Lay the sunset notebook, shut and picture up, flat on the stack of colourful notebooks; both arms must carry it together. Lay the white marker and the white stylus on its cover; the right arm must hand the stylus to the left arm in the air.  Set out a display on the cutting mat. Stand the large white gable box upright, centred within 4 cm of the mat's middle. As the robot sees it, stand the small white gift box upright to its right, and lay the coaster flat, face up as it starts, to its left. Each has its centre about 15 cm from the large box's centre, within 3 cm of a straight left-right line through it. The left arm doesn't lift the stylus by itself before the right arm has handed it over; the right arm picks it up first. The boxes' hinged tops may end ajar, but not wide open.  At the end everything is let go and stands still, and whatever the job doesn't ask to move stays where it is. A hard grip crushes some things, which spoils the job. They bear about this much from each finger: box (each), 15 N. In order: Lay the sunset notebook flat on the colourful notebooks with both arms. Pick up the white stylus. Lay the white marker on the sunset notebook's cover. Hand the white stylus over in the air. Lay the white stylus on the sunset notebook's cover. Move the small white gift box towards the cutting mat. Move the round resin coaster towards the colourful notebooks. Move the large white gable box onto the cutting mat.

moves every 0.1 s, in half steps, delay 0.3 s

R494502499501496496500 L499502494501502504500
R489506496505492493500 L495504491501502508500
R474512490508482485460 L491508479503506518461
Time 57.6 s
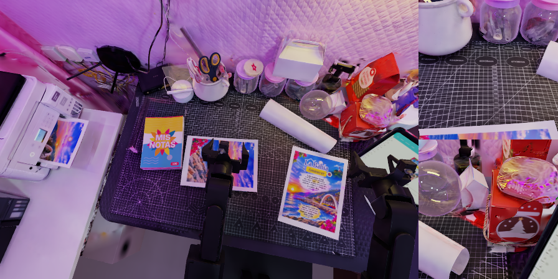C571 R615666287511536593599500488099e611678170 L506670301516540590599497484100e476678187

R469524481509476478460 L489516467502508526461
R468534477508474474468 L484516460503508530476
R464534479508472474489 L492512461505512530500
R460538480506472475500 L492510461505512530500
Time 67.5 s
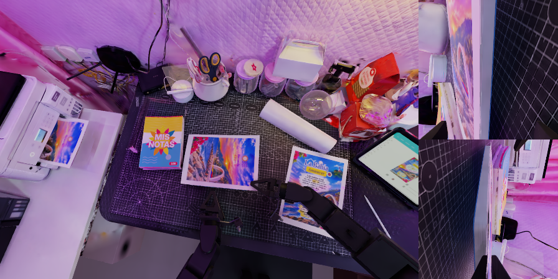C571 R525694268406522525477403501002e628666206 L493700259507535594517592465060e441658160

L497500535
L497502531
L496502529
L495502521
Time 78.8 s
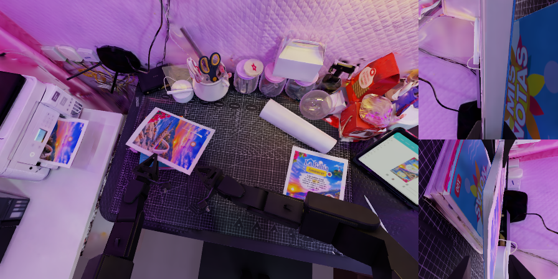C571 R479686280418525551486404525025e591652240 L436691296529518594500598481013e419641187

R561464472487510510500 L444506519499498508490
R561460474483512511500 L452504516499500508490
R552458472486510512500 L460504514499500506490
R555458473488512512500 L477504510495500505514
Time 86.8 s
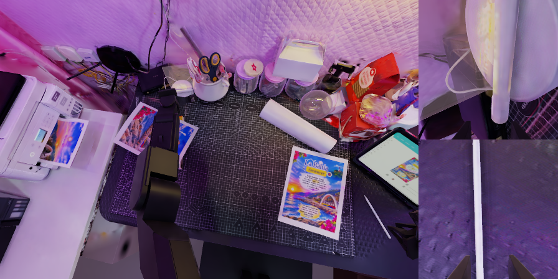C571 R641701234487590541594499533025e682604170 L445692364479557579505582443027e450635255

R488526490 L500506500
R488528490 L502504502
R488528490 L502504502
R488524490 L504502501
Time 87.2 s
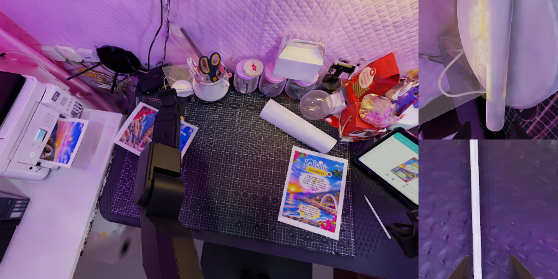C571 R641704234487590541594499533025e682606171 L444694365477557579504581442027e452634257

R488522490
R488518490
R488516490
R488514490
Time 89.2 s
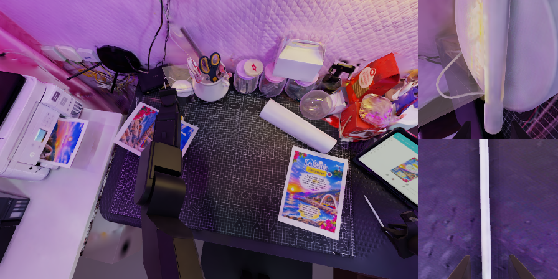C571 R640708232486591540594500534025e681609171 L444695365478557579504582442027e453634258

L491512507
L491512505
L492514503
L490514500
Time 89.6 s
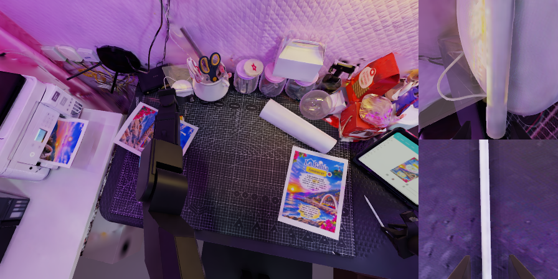C571 R640708232486591540594500534025e681609171 L443696367479556580503583444027e456631261

L489514496
L489514492
L491512491e493506495
L493508495e491508493
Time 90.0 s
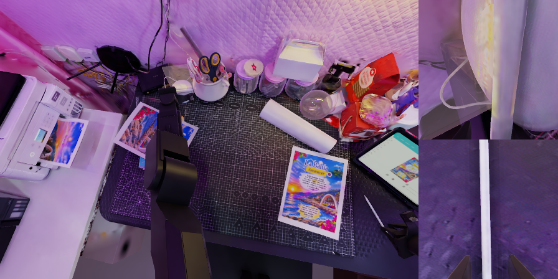C571 R640708232486591540594500534025e681609171 L443696369479556580504582444027e462627266

L498504498501496494500
L496502499
L496502499
L496504499
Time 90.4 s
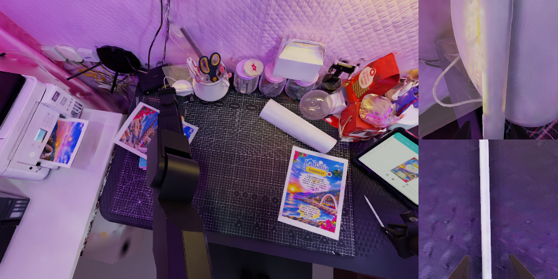C571 R640708232486591540594500534025e681609171 L442697368478557580503582443027e463626267

L496500501
hold
L498500500
R500502502
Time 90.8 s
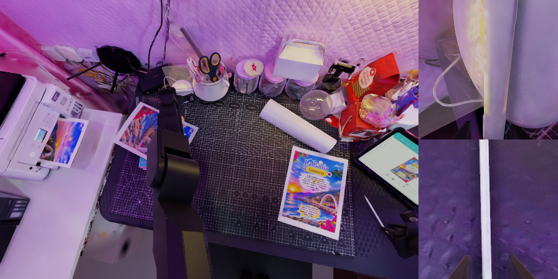C571 R640708232486591540594500534025e681609171 L442697368478557580504582443027e463626267

hold
hold
hold
R499514506
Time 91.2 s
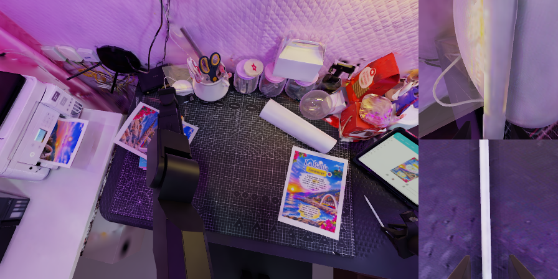C571 R640708232485591540594500534025e681610171 L442697368478557579504582443027e463626267

R499516508
R499514508
R503506506
R505500503
R504498501
R504496501
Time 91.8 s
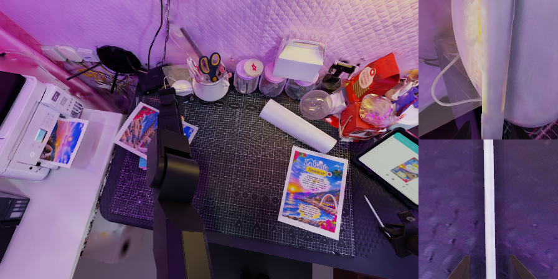C571 R639709232485591540594500534025e681611171 L442697368478557579504582443027e463626267

R504494501
R504492501502500500475
R504492501502500500475
R504494499500500500489
R506496499
R508496499
R508494501
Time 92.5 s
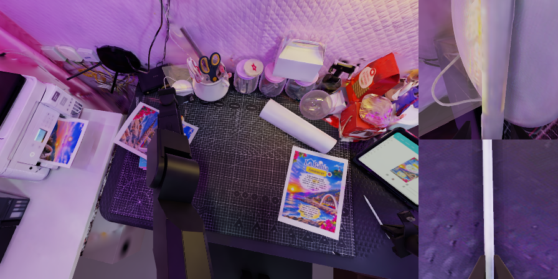C571 R639709233485590540594500534005e681611171 L442697368478557579504582443027e463626267

R505504505
R501508508
R497508507
R497508507
R497510509
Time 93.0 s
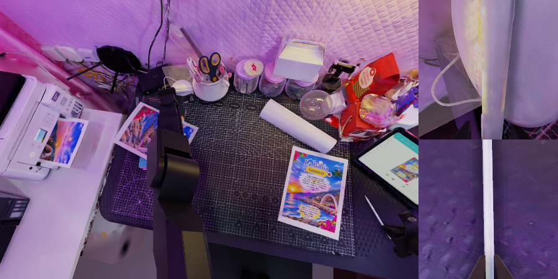C571 R640709232485591540594500534005e681610171 L442697368478557579504582443027e463626267

R497512509
R500500500
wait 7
L500500500500500500473
L500500500500500500473
L500500500500500500487
L500500500500500500489
L500500500500500500489
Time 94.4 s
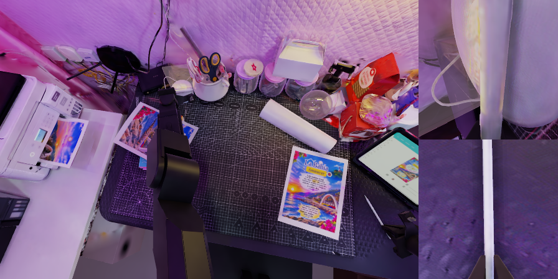C571 R640709232485590540594500534005e681610171 L442697368478557579504582443012e463625267

L500500500500500500489
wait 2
L501492492
L500488490
L503484479494496501490e407584411
L501484469e360632366
L498476462505486479490e346656342
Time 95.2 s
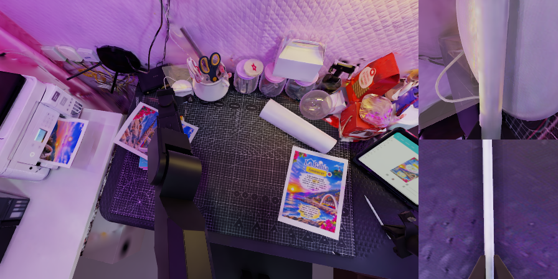C571 R640709232485590540594500534005e681610171 L441696367479556580505582444012e464622269

L487452457508490485490e350664331
L499436452510492486490e366664326
L508428448512492488490e387658331
L507420442512500502490e391658329
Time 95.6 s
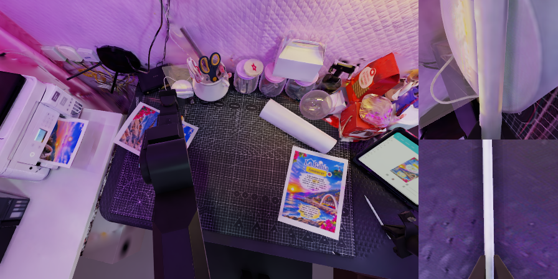C571 R640709232485590540594500534005e681610171 L442696365479560577498579438012e460618269

L507418442512500502490e391658329
L508418444512500502490e393658328
L508416444512502502490e393656328
L510414446512502502490e393656330
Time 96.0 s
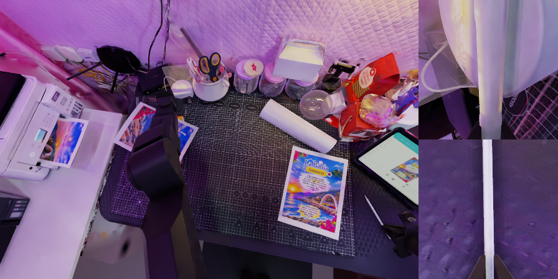C571 R640709232485590540594500534005e681610171 L441697364479561577505579439012e455620266

L510414446512502502490e393656330
L508414446512502502490e391656331
L510414448512502502490e393656330
L510414446512502502490e391656331
L508412448512502502490e391656331
L510414448512502502490e393656330
L510414446513502504490e391656331
L508414448513502504490e391656331
L510414446513502504490e393656330
L510414448513502504490e393656330
L508414448513502504490e391656331
L510412448513502504490e391656331
L510414448513502504490e393656330
L508414446513502504490e391656331
L510414448513502504490e393656330
L510414448513502504490e393656330
L510414448513502504490e393656330
L508412448513502504490e391654331
L510412448513502504490e393656330
L508412448513502504490e391656331
L510412448513502504490e393654330
L498498500498500500490
L496494501494502501490
L492486501488504500490
L488476504484504500490
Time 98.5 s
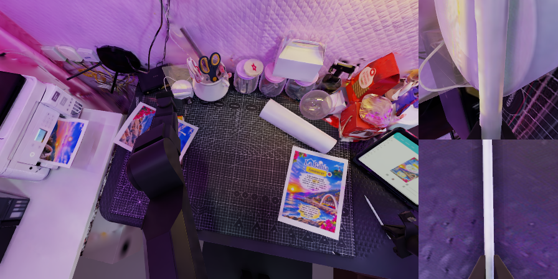C571 R640709232485590540594500534005e681610171 L440697363479561576505579438013e455620266

L484468504482506503490
L479458505484508504490
L474454504484506504490
L468448503486504504490
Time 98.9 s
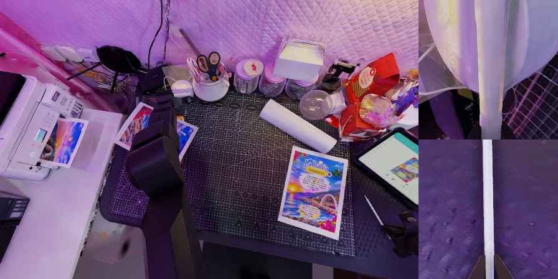C571 R640709232485590540594500534005e681610171 L441698362482571568506570428013e455617267

L468444505489506506490
L468442503489504506490
L469446499487504506490
L471448494486506504490
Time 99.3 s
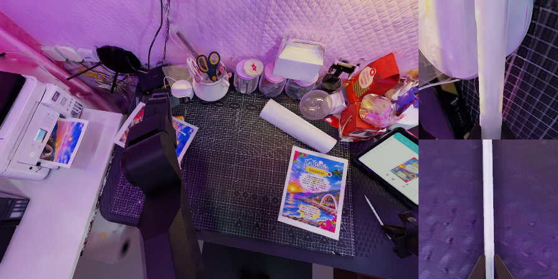C571 R640709232485590540594500534005e681610171 L439695358485581556503557418013e455613268

L471448494488506504490
L467448493487504506490
L473456494489502506490
L478462501495502505490
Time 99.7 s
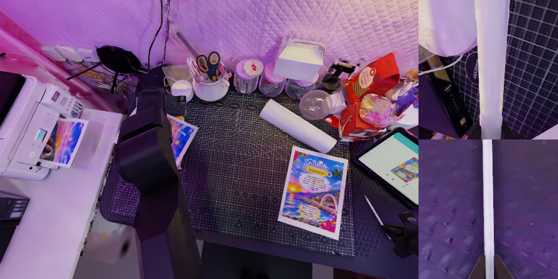C571 R640709232485590540594500534005e681610171 L437690354487588546499546411013e454607269

L483464511e505472507
L484464517505502505490e505474507
L480470515504506512490
L505474519506502499490
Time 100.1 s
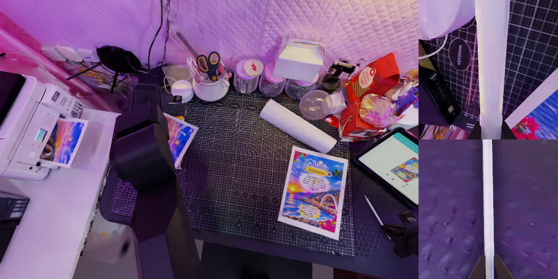C571 R640709232485590540594500534005e681610171 L434688350489592538501539408013e453604270

L502480514
L502480514
L502482512
L501488508
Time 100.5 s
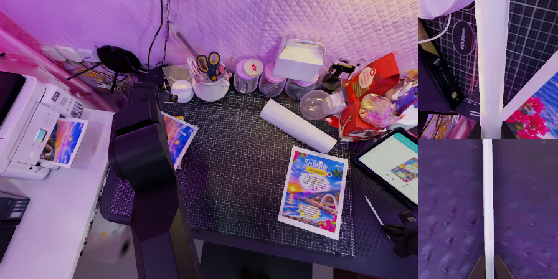C571 R640709232485590540594500534005e681610171 L431686351485591539498539408013e453602270

hold
hold
hold
hold
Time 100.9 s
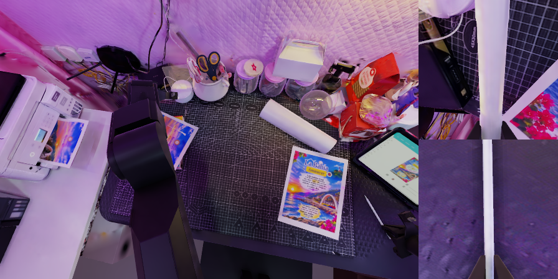C571 R640709232485590540594500534005e681610171 L431683352485590540497540409013e453602270

L498500500e500504500
L490502500e498512498
L478506499e497526494
L464508500501498504490e494542489
L450512493500498510490e491552483
L453504495503498508490e486556478
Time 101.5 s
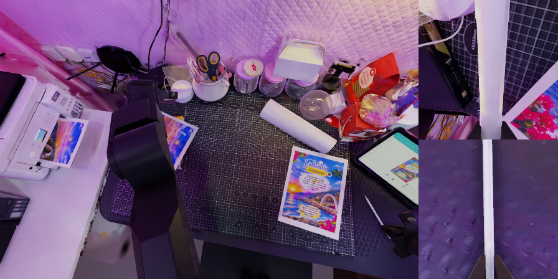C571 R640709232485590540594500534005e681610171 L431683353488591540498541409013e453604270

L457496497505500505490e486560474
L479498495510492486490e483564468
L477500483505496493490e486576464
L485502468499502496490e493602453
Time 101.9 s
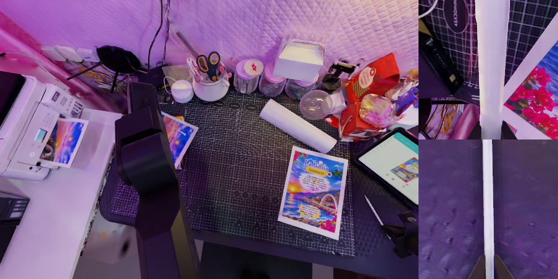C571 R640709232485590540594500534005e681610171 L424685351481590539493539408013e451610267

L498504462497506496490e503648439
L509508452493508497490e514700423
L517508451498510500490e522744410
L523498454504510501490e520770392
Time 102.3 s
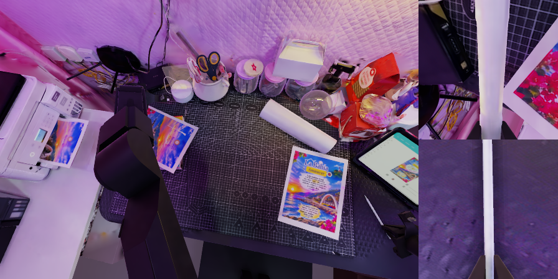C571 R640709232485590540594500534005e681610171 L421682350485588544494544410013e445606265

L534492448508512501490e513786377
L549490436508516499490e509798363
L562490428510520498490e508808353
L569490421510522496490e504814346
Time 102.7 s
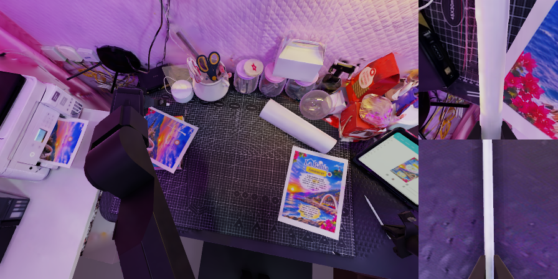C571 R640709232485590540594500534005e681610171 L421684347486590541492540409013e444602265

L573490420510522496490e504816344
L560486428514518502490e502818342
L562486432518518501490e502820342
L562486432518518501490e502822342
